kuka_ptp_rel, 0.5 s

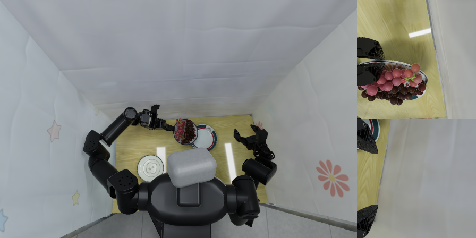R joints 18 -7 -28 -154 19 70 60, 380 -340 244, 80 21 -57, 26 -97 1, 92. L joints -50 48 -64 -86 131 58 26, 383 69 102, -4 -65 -76, -10 -75 65, 4. Camera 57 45 1373, 30 0 -95, 3 -100 1

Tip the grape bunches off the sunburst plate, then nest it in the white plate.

L: PTP_REL {A1 -0.15, A2 -0.12, A3 1.09, A4 1.35, A5 -0.76, A6 1.90, A7 0.18}
L: GRIP(0.0)
